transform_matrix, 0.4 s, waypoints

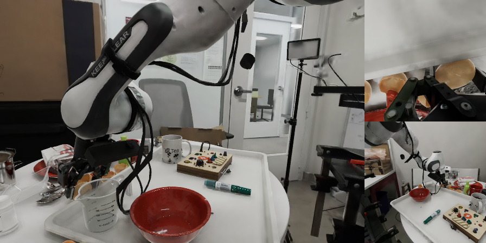R 785 136 22, 28 5 -96, 17 98 10, 59. Camera 344 485 306, 39 -90 -18, -92 -40 2
matrix: -0.945 0.168 0.282 0.785 0.188 0.981 0.048 0.136 -0.268 0.098 -0.958 0.022; gripper: 0.059

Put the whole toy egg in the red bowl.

matrix: -0.959 0.124 0.254 0.776 0.141 0.989 0.050 0.137 -0.245 0.084 -0.966 0.102; gripper: 0.019
